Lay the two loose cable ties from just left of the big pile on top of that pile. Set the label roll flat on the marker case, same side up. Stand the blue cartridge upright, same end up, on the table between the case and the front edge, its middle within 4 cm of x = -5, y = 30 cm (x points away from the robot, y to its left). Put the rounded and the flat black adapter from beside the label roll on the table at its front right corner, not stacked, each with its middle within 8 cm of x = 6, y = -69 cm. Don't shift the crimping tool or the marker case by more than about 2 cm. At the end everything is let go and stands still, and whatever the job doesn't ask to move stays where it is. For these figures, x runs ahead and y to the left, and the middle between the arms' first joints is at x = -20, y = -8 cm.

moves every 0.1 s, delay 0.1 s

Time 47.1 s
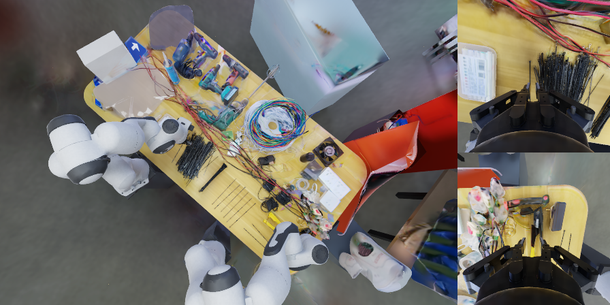C582 R590825187500600501433501426032e503687166 L444841314500600499587500451013e390686278

R507503528499498501500 L494510504
R508502529500498500500 L497509502
R508503528500498500500 L498507501
R507503527500498500500 L500506500
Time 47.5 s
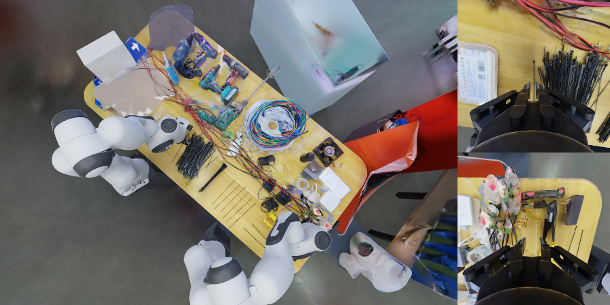C582 R593826199500600500435500424032e507689171 L442845315500600499587499450013e393687282

R507503528500498500500 L500506500
R507502528500498500500 L500506501
R507503528499498501500 L500505501
R508503528499498501500 L500505501
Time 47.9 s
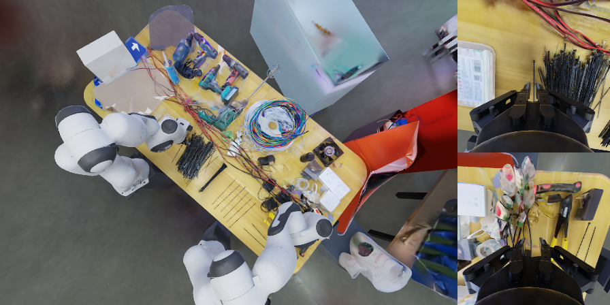C582 R596826210501600501438501421032e510691176 L442847315500600499587499450013e395688286

R508503529500498500500 L500506500
R507503528500498500500 L500504500
R506503528500498500500 L500502500
R508503529500498501500 L501500500
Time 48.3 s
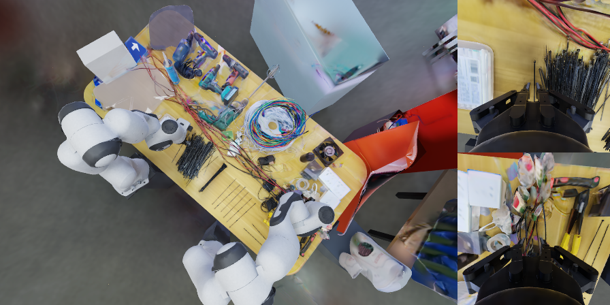C582 R599827224500600500441501419032e515694182 L442849315500600499587499450013e397689290

R508503528500497501500 L500501500
R508504527
R507505527499498500500 L500502500
R505507523
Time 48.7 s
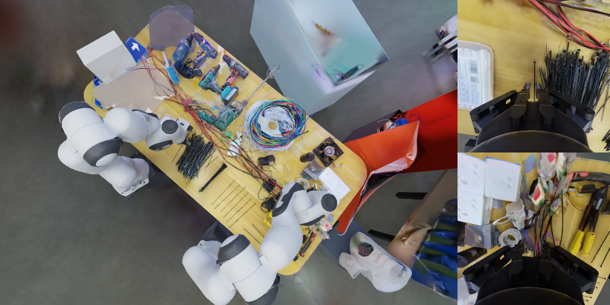C582 R602828235500600501445500417032e518697187 L441850315500600499587500450013e397689290

R505508518
R505509512500499500500
R504509511
R503508509
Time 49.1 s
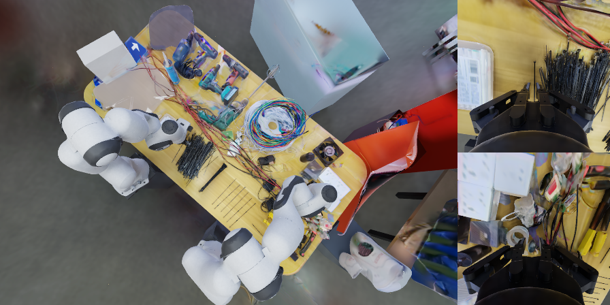C582 R604831242500600500446500416032e521701191 L441850315500600499587500450013e397689291

R502508508
R502507506
R502506506
R502506505
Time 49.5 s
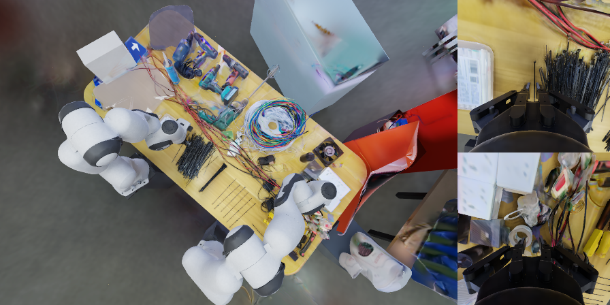C582 R605833245499600501446500416032e523703193 L441850315500600499587500450013e397689291

R501506504
R501507505
R501506505
R501504504
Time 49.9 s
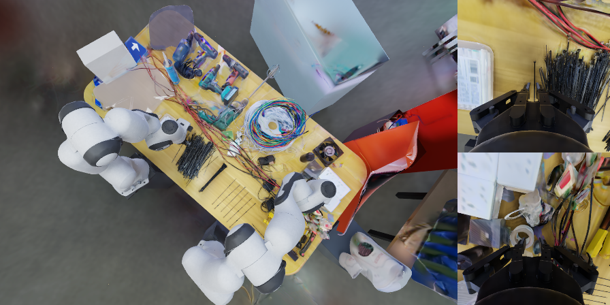C582 R605835246499600501446500416032e524704194 L441850315500600499587500450013e397689291

R501502501
R501502501
R501502501
hold
hold
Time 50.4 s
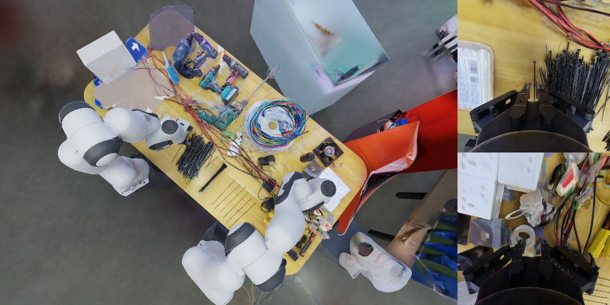C582 R605836247499600500446500416032e525705195 L441850315500600499587500450013e397689291

hold
hold
R499510500
R499521501
R499526502
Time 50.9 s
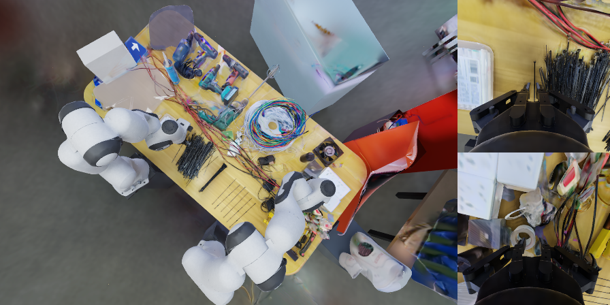C582 R605838247499600500446500416032e525706196 L441850315500600499587500450013e397689291

R500523502
R501509501 L501501500500500500487
L501500500500500500487
R500497500500500500468 L500501500500500500490
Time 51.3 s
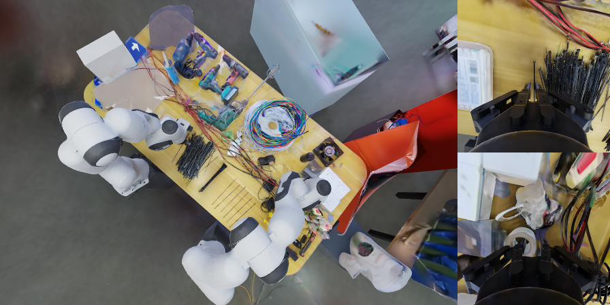C582 R605846248500600500446500416032e528709198 L442850315500600499587500450006e397689291

R499498500500500500468 L498501500
R499499500500500500471 L498491500
R499500500500500500481 L498482500
R499501500500500500483 L498475500
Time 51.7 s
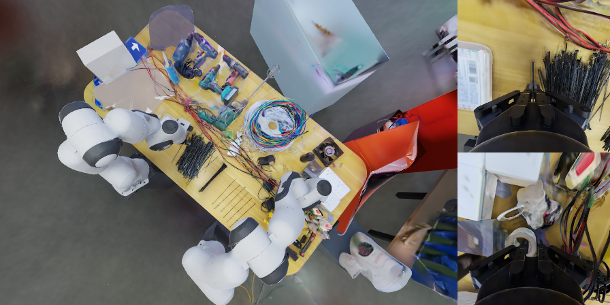C582 R605845248500600500446500416017e528709198 L442848315500600499587499451003e396688288

R500501500500500500483 L498476498
R500491500500500500483 L498488498
R500481500 L498496500
R500472499 L498501500
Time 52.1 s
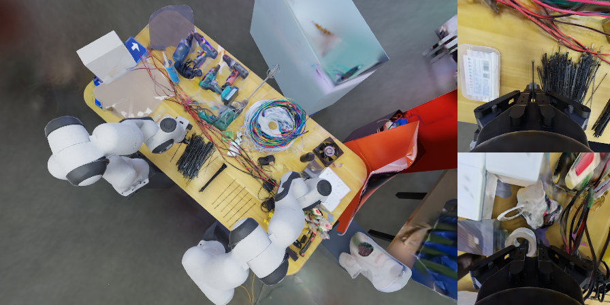C582 R605844248500600500446500416017e528708198 L442841315500600499587500450003e390686277

R500473499
R500482498
R500487499
R501491499
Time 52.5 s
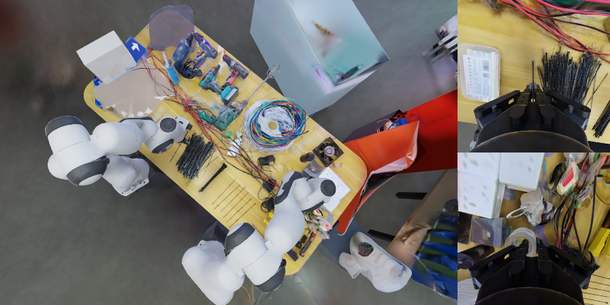C582 R605834248499600501446500416017e524704194 L442841315500600499587499450003e390686277

R501490500
R501491500
R501490500
R501490500
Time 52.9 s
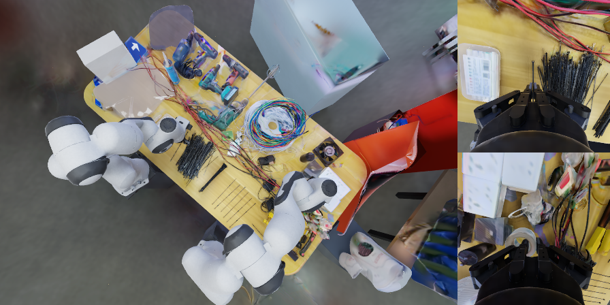C582 R605831248500600501446500416017e523703193 L442841315500600499587500450003e390686277

R501491499
R501491500
R501494500
R501496500
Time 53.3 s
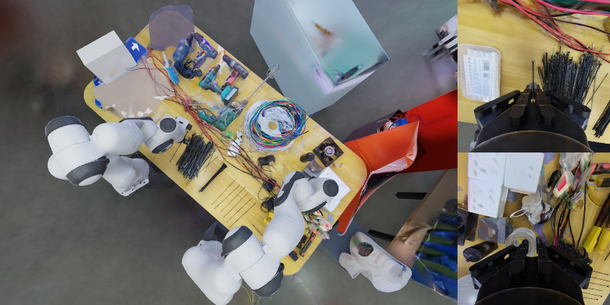C582 R605828248499600501446500416017e522702193 L442841315500600499587500450003e390686277

hold
hold
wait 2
R491492504499498500490 L510500495
R482486508500497500490 L521500490
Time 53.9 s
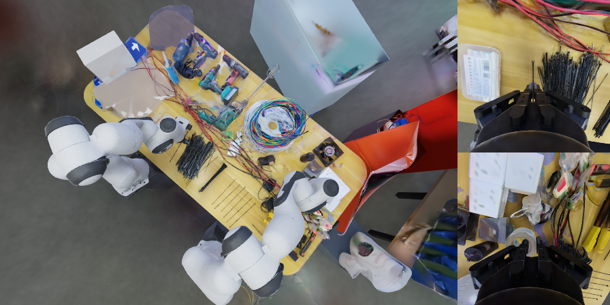C582 R605828248500600500446500416017e522701192 L442841315500600499587500450003e390686277

R474485511500497500490 L530500486500499500498
R474489509500497500490 L529501487
R475496508500497500490 L526503489500498500498
R474497510500496499490 L526505489
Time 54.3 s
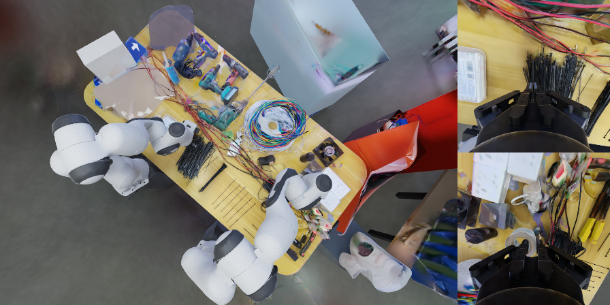C582 R595823252499600500451499413017e516697191 L453841310500600500587500451003e393687279

R473498510500496499490 L520512491
R473499511500497500490 L513518495
R475500511501497500490 L504514499
R475500510501496500490 L503505501
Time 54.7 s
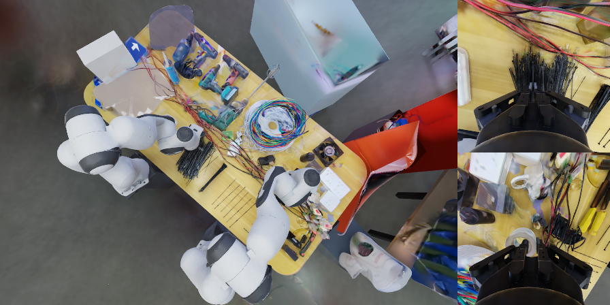C582 R583822257499600500456499410017e511695190 L459845306500600500588500452003e399689286

R473500510500496500490 L502498500500499500514
R473499511500496500490 L501498499500499500511
R474499511500496499490 L501500498499500500509
R474500510501497499490
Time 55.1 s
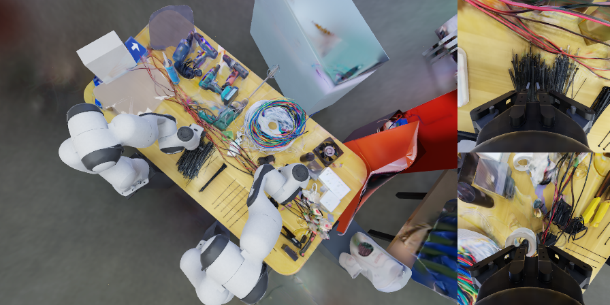C582 R572822262499600500462499408017e507693189 L459846307500600500588500453014e400689287

R474500510500497500490 L500486501
R474500511500496500490 L500471503
R477499510500497500490 L496463510500500500531
R479499508501497500490 L493468514499499501531
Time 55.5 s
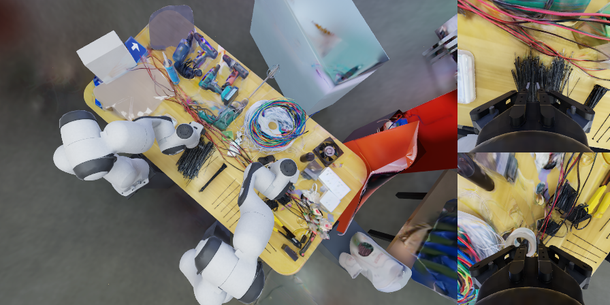C582 R562822267499600499466499406017e504692189 L460840308500600499588499453013e396687281

R485499506 L493480515498499501528
R485500506500498500490 L495481519498499500519
R483500507500498500490 L494479521498499500511
R481499507500498499490 L491476526
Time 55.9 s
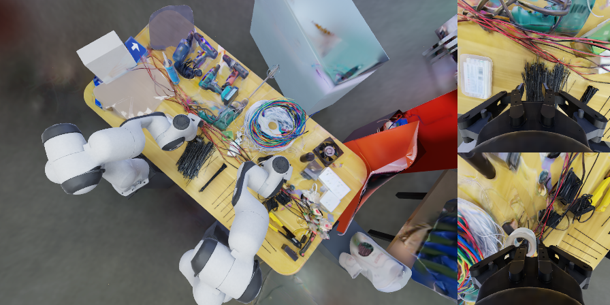C582 R555822270499600500470500405017e502692189 L458829314500600498589500454042e387685271

R490499504 L495486516
R491499503501498500490 L496487514498499501500
R488500505 L494483518
R481500508500498500490 L492475529498499501500
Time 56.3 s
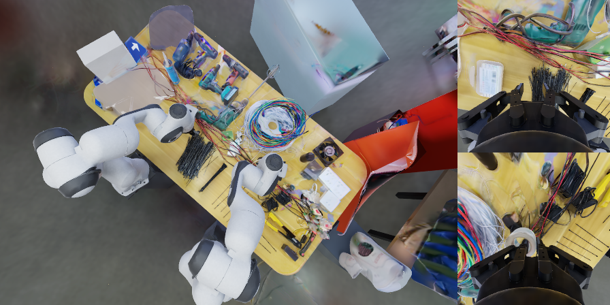C582 R549822272500600500473500404017e500691189 L455821323499600496590499456044e383685268

R487499506 L495484517
R490499504500498500490 L495487513498499501500
R489499504 L494483518
R482500507501498500490 L491475528498499501500
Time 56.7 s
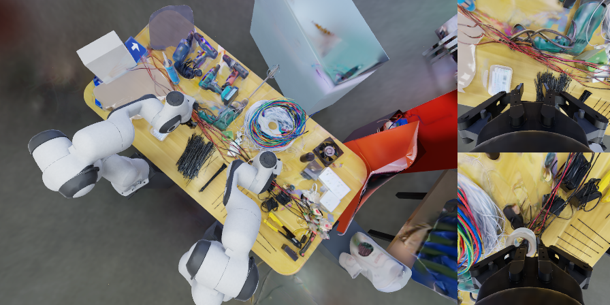C582 R543822275500600500475500403017e499691189 L452814332498600494590500457044e382685267

R487500505 L495484517
R489499504500498500490 L497487514499499501500
R488499505 L495484519499499500500
R482499508500497500490 L492476528498499501500
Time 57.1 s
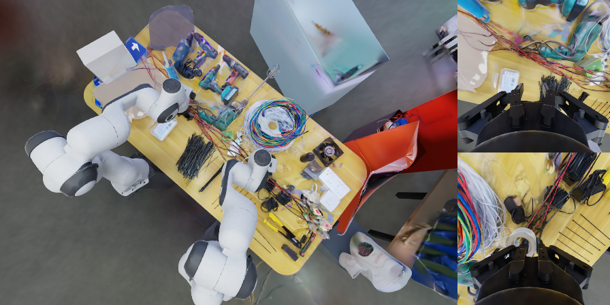C582 R538822277500600500478500403017e498691189 L450807339497600493591500458044e381685267

R488500506 L494485518
R491500504 L497488514498500501500
R488500505500498500490 L496485518498499500500
R482500508500497500490 L492476528
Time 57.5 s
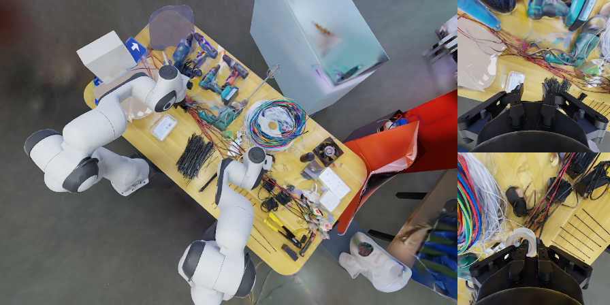C582 R532822280500600500481500402017e497691190 L447799349496600491592500460044e381685269

R488500506 L495485518
R491500505500499500490 L497488514498499501500
R488500506500498500490 L496484519
R481500509500497500490 L492475529498499501500
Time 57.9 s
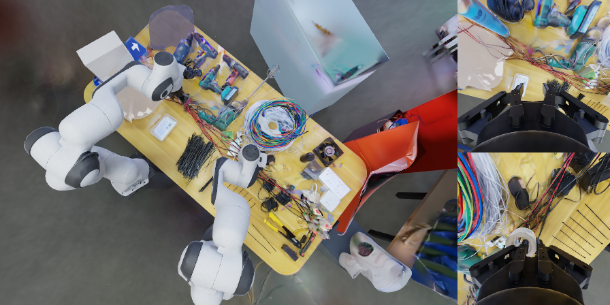C582 R527822282500600500483500401017e496691191 L445792356496599490592500461044e381685272

R488500506 L495485518
R491501505500499500490 L497488515498500501500
R488501506500498500490 L496484519498499500500
R482501509500497500490 L493476527
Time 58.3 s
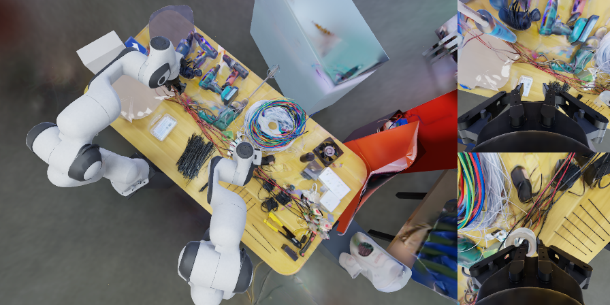C582 R520822284500600500487500401017e494691192 L442784366495599488593500463044e383685277

R477500511500497500490 L492479526498499500500
R477500512500497500490 L495484522498499501500
R474501513500496500490 L495486523
R474501512500496500490 L494486524498500501500
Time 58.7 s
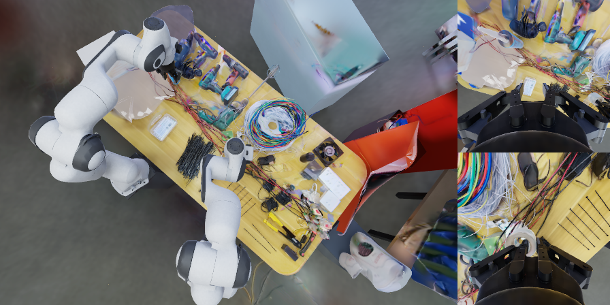C582 R510822289500600500492500400017e493692193 L439775377495599486594500465044e384685283

R475501511500497500490 L493489524
R475501512500497500490 L494490525
R474501513500496500490 L494492526499500500500
R474502513500496500490 L493493526
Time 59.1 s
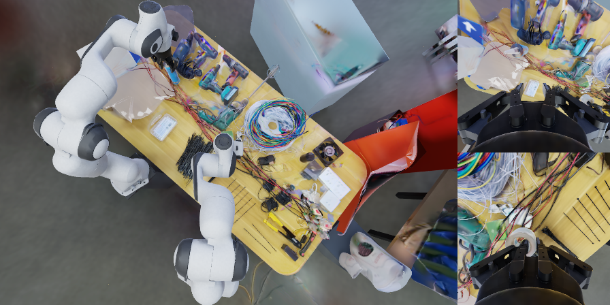C582 R499822294500600500498500400017e491693196 L436770387494599485594500466044e386687291

R474501512500497500490 L494496526
R474501512500497500490 L494498525
R474501512500496500490 L495499520
R475502512500496500490 L496499517
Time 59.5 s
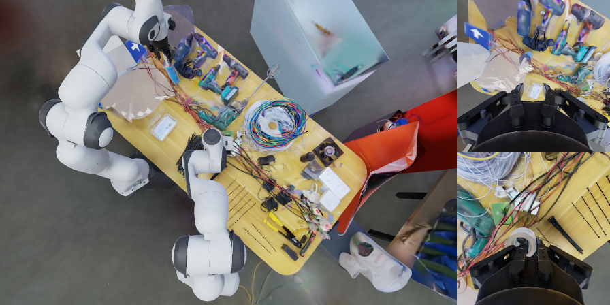C582 R489822298500600500502500400017e490694199 L433769397494599484594500466044e387689298

R475503512500497500490 L497500514
R474502513500497500490 L498501513
R474502513500496500490 L498501510
R474502513500496500490 L498500508
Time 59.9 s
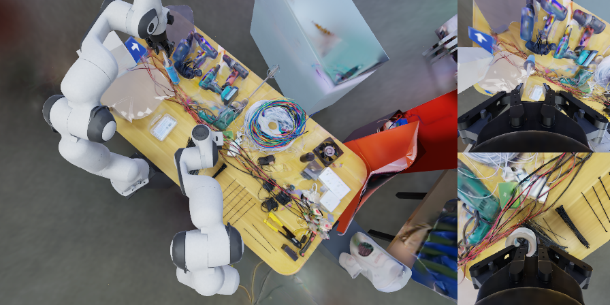C582 R477823304500600500509500400017e488697204 L431769403494599484594500466044e388691303

R474503512500496500490 L499500507
R474503512500496500490 L499501507
R474503512499497500490 L499501506
R475502513499497500490 L499501506
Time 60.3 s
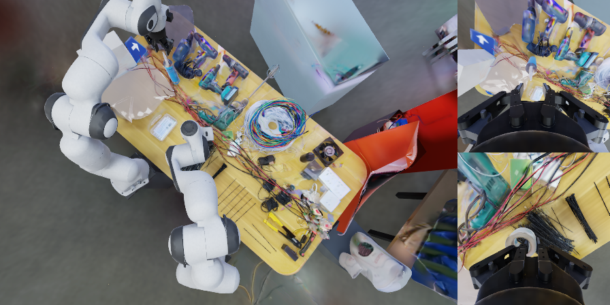C582 R465824308500600500515500401017e486700209 L430769406494599484594500466044e389692306

R474502513500496501490 L499500506
R474503513500496501490 L500501506
R474503511500497500490 L500501503
R474503513500497500490
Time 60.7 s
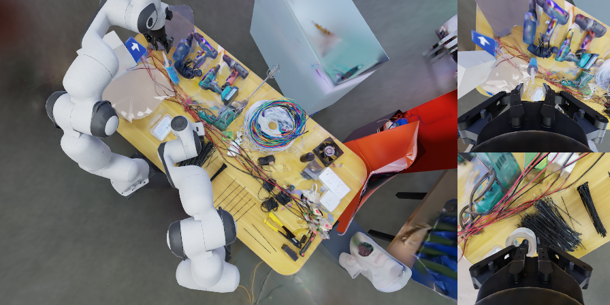C582 R456825313499600500520500402017e484703213 L430769408494599484594500466044e389693307

R473502513500496500490
R474502513500496500490
R474503513500497500490
R474503512500497500490
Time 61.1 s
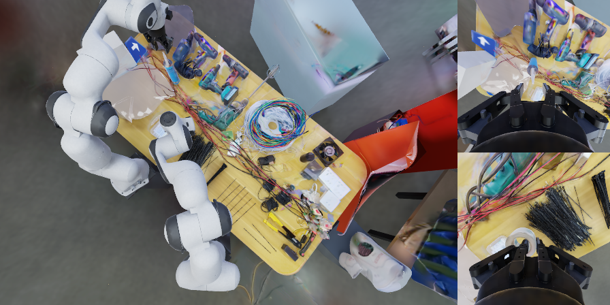C582 R445826318500600500526500403017e480708218 L430769408494599484594500466044e389693307

R474503512500496500490
R474502513500496500490
R473502513500496500490
R473502513500497500490
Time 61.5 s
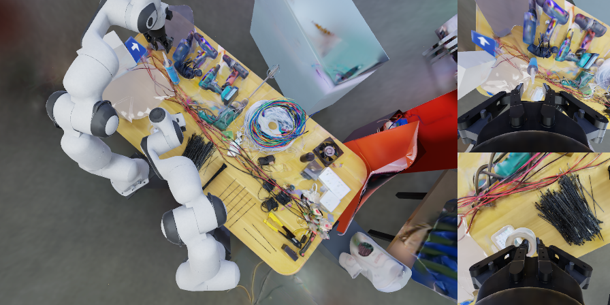C582 R432827323500600500532500405017e476714224 L430769408494598484594500466044e389693308

R474503513499497500490
R474503513499497500490
R485502509
R488505506500498500490
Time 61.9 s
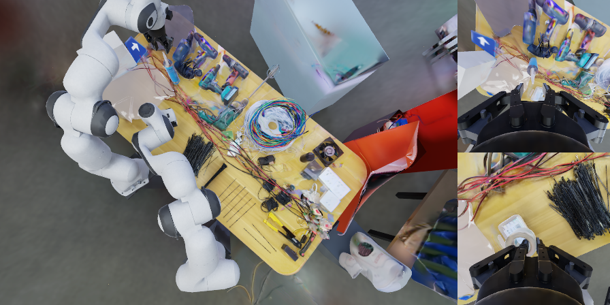C582 R421829328500600500536500407017e471721228 L430769408494598484594500466044e389693308

R490508505500498500490
R485510507500498501490
R491506505
R498505504
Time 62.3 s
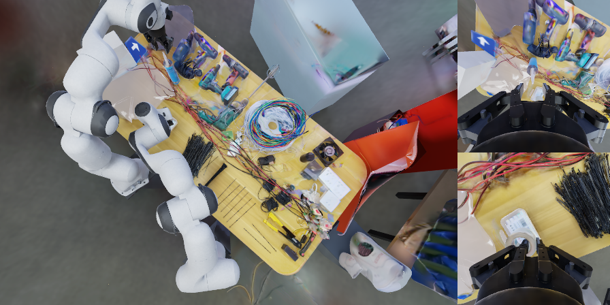C582 R417832330500600500538500408017e468726230 L430769408494598484594500466044e389693308

R500506502
R498509501500499500490
R497509502
R498506503
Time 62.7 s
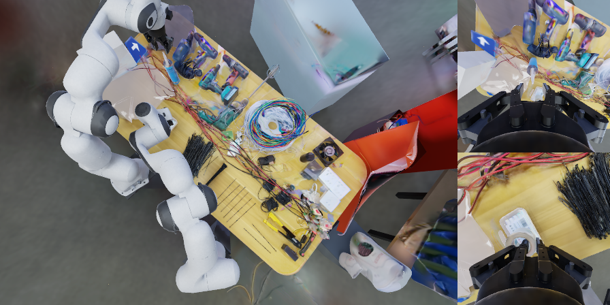C582 R416835330500600499539499408017e468728232 L430769408494598484594500466044e389693308

R498506503
R498507502
R498505502
R499502502
